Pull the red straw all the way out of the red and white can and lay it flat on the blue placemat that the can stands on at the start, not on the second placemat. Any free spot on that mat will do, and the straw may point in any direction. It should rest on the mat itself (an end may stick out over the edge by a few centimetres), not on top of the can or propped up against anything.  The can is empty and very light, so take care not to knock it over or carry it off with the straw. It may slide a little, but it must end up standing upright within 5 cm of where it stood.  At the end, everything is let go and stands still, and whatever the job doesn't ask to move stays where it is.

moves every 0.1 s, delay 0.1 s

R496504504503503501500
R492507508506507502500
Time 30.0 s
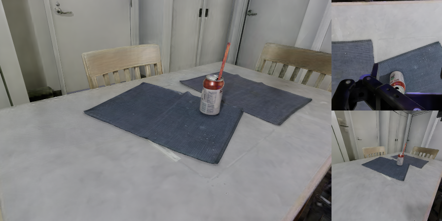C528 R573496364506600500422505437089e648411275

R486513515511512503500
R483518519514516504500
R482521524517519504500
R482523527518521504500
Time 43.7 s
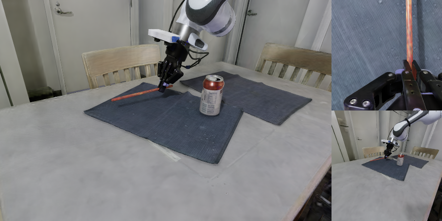C528 R499572422465591478447500585008e611463373

R499524505
R499523505
R499520505
R499518505
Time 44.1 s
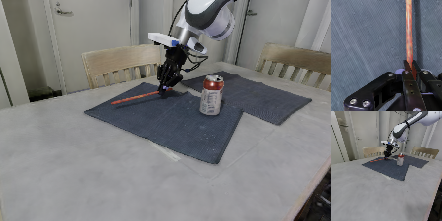C528 R499575422465591478447500585008e610465373

R500516505
R500515505
R500515504
R500515504
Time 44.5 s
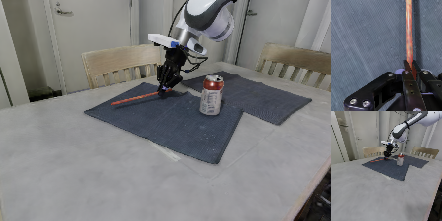C528 R499576422465591478448500585008e610466373

R500513503
R499509502
R499504502
hold
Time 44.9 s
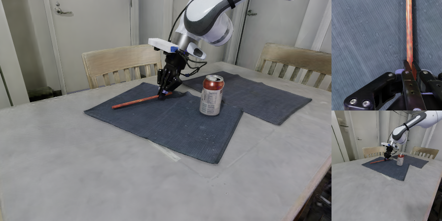C528 R499579423464591479449500586008e609468374

R500498501
R501498500
R501498499
R501498498
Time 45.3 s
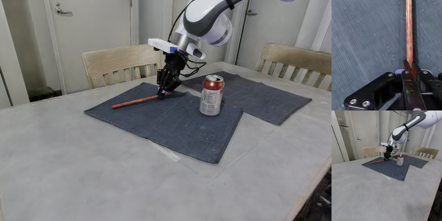C528 R499579423464591479449500586008e609469374

R501499498
R502499498
R502499498
R502499498
R502499498
R502499498
R502499498
R502499498
R502499498
R502498499
R502498499
R502498500
R502499500
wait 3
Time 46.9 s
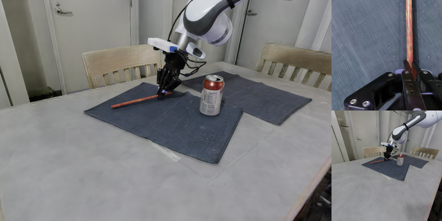C528 R499579423464591479449500586008e609468374

hold
hold
hold
hold
R499500500500500500540
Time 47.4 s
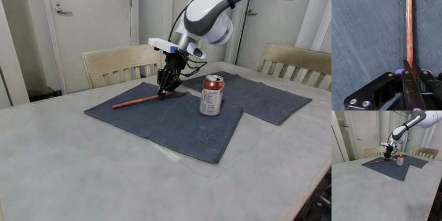C528 R499579423464591479449500586008e609468374

R499500500500500500540
R500499500500500500540
R500499500500500500540
R500496500500499500540
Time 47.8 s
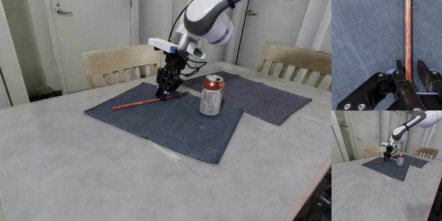C528 R499579423464591479449500586033e609468374

R501493500500499499540
R502483501500499499540
R503472502500500500535
R505456503500500500526
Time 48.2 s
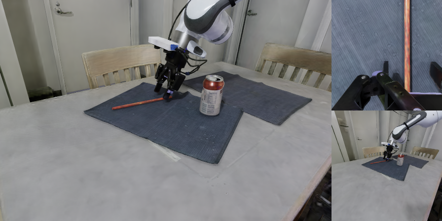C528 R499577424465591479449500586067e610466373

R508443502500499500517
R511437502499499500509
R512436501
R511448500
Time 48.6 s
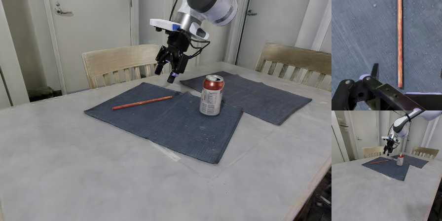C528 R500562426465591479450500587089e612458371

R509461499
R506479497
R503491497
R501498497
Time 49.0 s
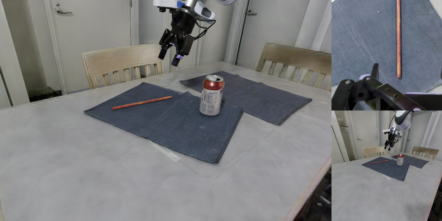C528 R503550426465592479450501587089e614451368

R500500498
hold
R499498500
R498498500
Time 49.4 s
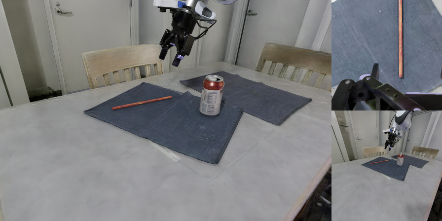C528 R503550425466592479450501587089e614450368

R498498500
hold
hold
R498502500
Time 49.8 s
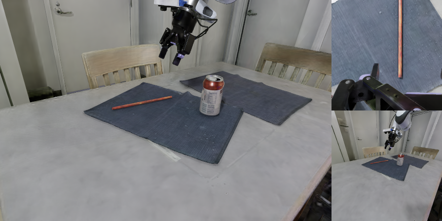C528 R503549425465591479449501586089e615450368

R498502500
R498502500
R499502500
R499501501
hold
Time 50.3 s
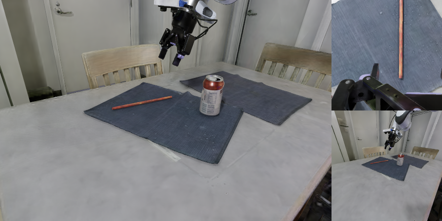C528 R503549425465591478449501586089e615450368

R499500502
R499499502
R499499502
R499499502
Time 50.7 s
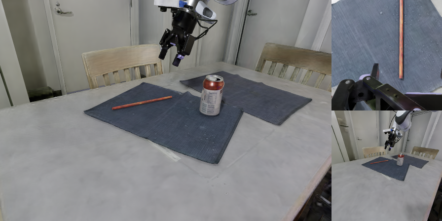C528 R503550425465591478449501586089e615450368

R499500502
hold
hold
hold
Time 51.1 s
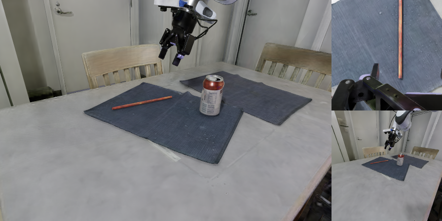C528 R503549425465591478449501586089e615450368

hold
hold
hold
hold
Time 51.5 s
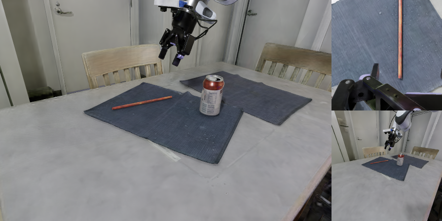C528 R503550426464591478449501586089e615451369

done
